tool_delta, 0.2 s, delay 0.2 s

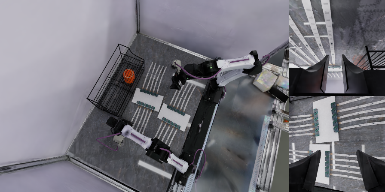R 192 935 397, -73 67 14, 40 26 88, 78. L -103 1107 157, 7 99 14, -91 0 42, 25. Camera 1142, 1 95 31, 100 -1 0

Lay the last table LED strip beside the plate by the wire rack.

R500500500500500500501 L501494498503499500501
